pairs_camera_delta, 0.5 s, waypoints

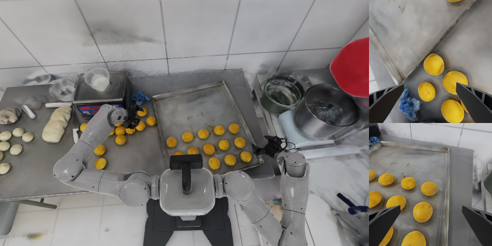R 417 102 1086, -32 -37 87, 91 -39 16, 89. L -281 -33 1217, 35 5 94, -41 91 10, 90. Camera 1200, -2 -49 -87

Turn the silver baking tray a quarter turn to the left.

L: position x=+81 y=+40 z=+49 rotation rx=-7.6 ry=+4.5 rz=+35.7
